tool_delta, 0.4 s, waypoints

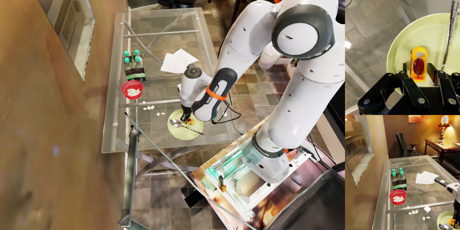R 76 877 520, -1 100 0, -43 -1 -90, 46. Camera 898, 0 85 53, 100 0 0

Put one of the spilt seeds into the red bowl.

R504501471500500501501
